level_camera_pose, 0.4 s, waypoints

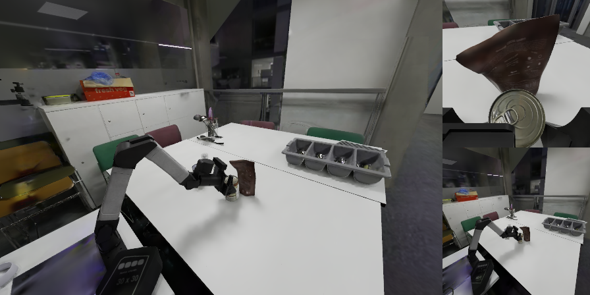R 13 522 642, 80 39 45, 49 -1 -87, 72. Camera 586, -3 41 91, 100 6 0
R503631411580539545549499413072

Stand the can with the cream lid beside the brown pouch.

R501629409580539546549500413074
